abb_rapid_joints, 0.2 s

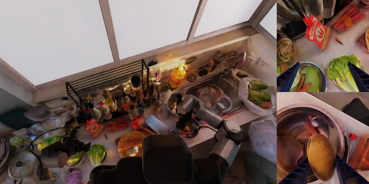R joints -56 -58 54 -93 -78 99 90, 302 -273 79, -34 -16 -93, -70 70 13, 48. L joints 46 55 50 -132 88 67 114, 237 417 202, 51 -20 -84, -40 -92 -2, 103. Camera 40 55 1202, 46 -1 -89, -5 -100 -2
T_ROB_R: MoveAbsJ [-56.4,-57.5,54.4,-92.5,-78.0,98.6,89.5], vmax, fine, tool0;
T_ROB_R: g_MoveTo 48.3;
T_ROB_L: MoveAbsJ [45.8,54.8,50.2,-132.2,88.0,67.4,114.1], vmax, fine, tool0;
T_ROB_L: g_MoveTo 103.4;

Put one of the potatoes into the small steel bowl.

T_ROB_R: MoveAbsJ [-54.6,-59.6,56.9,-94.3,-76.5,96.7,84.5], vmax, fine, tool0;
T_ROB_R: g_MoveTo 4.8;
